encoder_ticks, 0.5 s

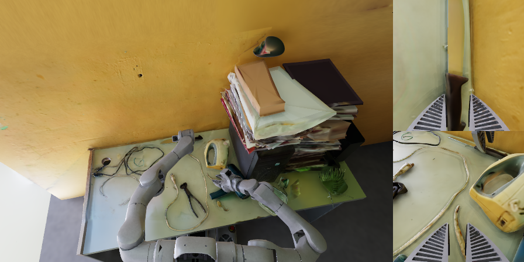R joints -63 -64 -19 -134 61 -58 3, 475 -99 44, 46 50 -74, 75 -66 2, 28. L joints 4 7 69 -50 -160 -46 50, 770 77 34, 52 0 -86, 85 15 51, 38. Camera -102 -7 1374, 57 2 -82, 4 -100 0
1334,1316,1831,527,2739,1392,2079,28,2098,2131,2837,1477,223,1529,2616,38

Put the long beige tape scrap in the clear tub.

1347,1334,1806,544,2722,1393,2078,29,2098,2131,2837,1477,223,1529,2616,40
